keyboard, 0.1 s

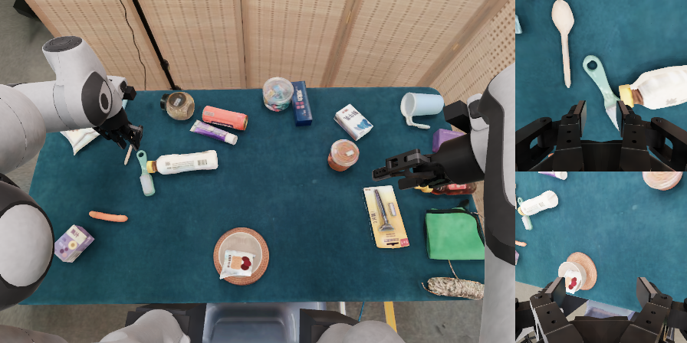R 259 514 179, -51 86 4, 86 52 -6, 72. L -382 728 365, -2 99 -16, 99 0 -13, 32. Camera 854, 0 93 36, 100 1 0

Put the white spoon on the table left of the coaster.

R> x1 L> a10 f4 w9 i1 x1
